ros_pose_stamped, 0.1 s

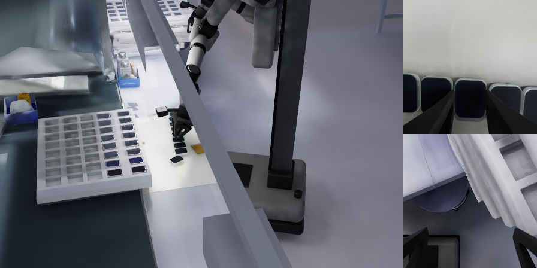R 433 -307 145, 50 -1 -86, 0 -100 2, 89. L 302 553 33, 29 16 -94, 43 -90 -2, 32. Base. Camera -114 2149 1079, 17 -83 -53, -98 -20 0
right_pose: {position: {x: 0.4333, y: -0.3068, z: 0.1449}, orientation: {x: 0.965, y: 0.002, z: 0.261, w: 0.007}}
right_gripper: {position: 0.0890}
left_pose: {position: {x: 0.3025, y: 0.5533, z: 0.0326}, orientation: {x: -0.962, y: -0.215, z: -0.160, w: 0.047}}
left_gripper: {position: 0.0317}
base: {forward: 0.0000, left: 0.0000, turn_left: 0.000}

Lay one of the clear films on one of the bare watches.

right_pose: {position: {x: 0.4334, y: -0.3068, z: 0.1449}, orientation: {x: 0.965, y: 0.002, z: 0.261, w: 0.007}}
left_pose: {position: {x: 0.3018, y: 0.5530, z: 0.0306}, orientation: {x: -0.960, y: -0.223, z: -0.159, w: 0.049}}
left_gripper: {position: 0.0284}
base: {forward: -0.0001, left: 0.0000, turn_left: 0.000}
